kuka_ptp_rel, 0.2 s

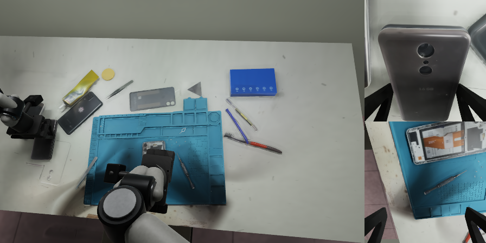R joints -54 74 -74 -141 -5 59 -57, 304 -190 166, 0 -1 -100, 100 -4 0, 89. L joints -60 14 -90 -23 109 61 2, 428 272 22, -16 -1 -99, 8 -100 0, 70. Camera 277 -301 760, 30 12 -95, 9 -99 -9

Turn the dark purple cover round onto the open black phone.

L: PTP_REL {A1 -0.26, A2 -1.37, A3 -4.23, A4 1.88, A5 2.45, A6 -0.54, A7 -1.90}
L: GRIP(64.3)
